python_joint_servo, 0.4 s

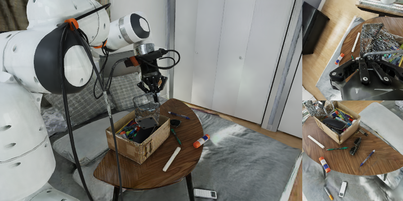R joints 11 1 3 -97 -20 82 -6, 504 27 246, -23 -39 -89, -39 87 -28, 5. Camera -49 -351 583, 72 53 -45, 57 -82 -5
arm.servo_j([0.201, 0.014, 0.045, -1.687, -0.351, 1.430, -0.106])
arm.gripper.move(0.005)

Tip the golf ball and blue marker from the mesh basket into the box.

arm.servo_j([0.139, 0.064, -0.011, -1.603, -0.173, 1.774, 0.048])
arm.gripper.move(0.000)
